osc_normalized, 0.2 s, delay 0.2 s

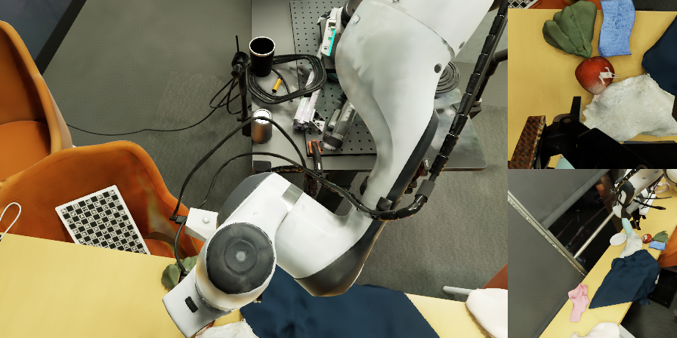R 642 -335 234, -2 -18 -98, 9 98 -18, 88. Camera 717 -258 899, -46 -2 -89, -3 100 -1

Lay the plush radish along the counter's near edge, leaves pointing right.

[0.017, -0.043, -0.179, -0.065, 0.001, 0.064, -0.99]
